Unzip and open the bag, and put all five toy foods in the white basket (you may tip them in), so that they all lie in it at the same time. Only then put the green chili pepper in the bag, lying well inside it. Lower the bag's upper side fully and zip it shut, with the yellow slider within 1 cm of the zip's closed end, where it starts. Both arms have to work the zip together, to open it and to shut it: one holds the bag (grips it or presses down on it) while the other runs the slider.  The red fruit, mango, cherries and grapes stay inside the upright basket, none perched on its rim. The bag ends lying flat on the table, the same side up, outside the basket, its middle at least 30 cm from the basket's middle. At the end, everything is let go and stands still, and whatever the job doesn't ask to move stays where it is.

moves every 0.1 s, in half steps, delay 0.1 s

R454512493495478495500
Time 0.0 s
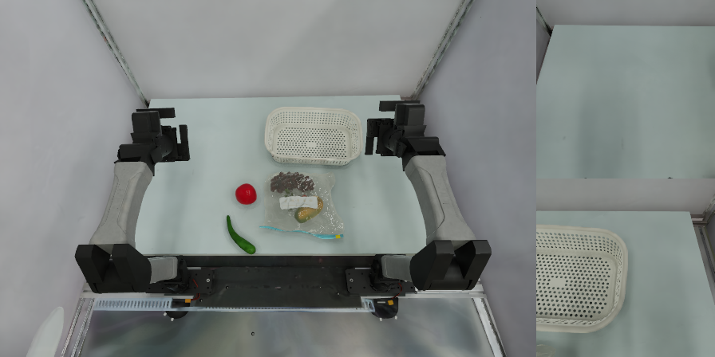C560 R579682387499568574600501501073 L424683384498569572600500502073

R407524485490456490500
R373536480485438485500
R366546473480430482500
R366554475477428480500
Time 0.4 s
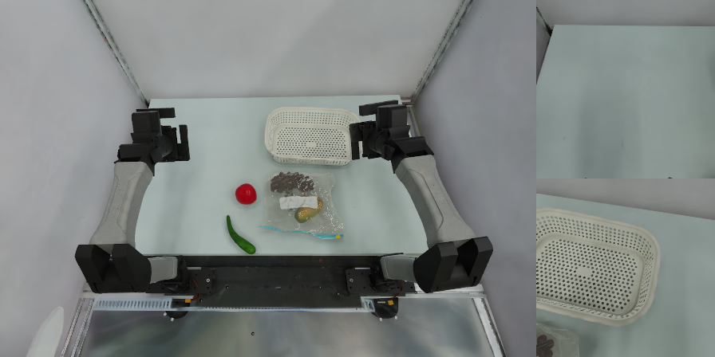C560 R562684384484571569596496526073 L424683384498569572600500502073

R364556477477426480500
R362554478477426480500
R364552476479426480500
R364552476480426482500
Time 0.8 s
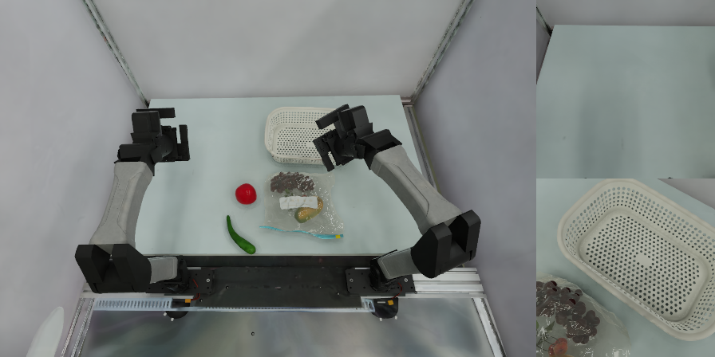C560 R542689381470578554582492557073 L424683384498569572600500502073

R364552474480426482500
R364554474480424482500
R363554472480424482500
R363556470480424482500
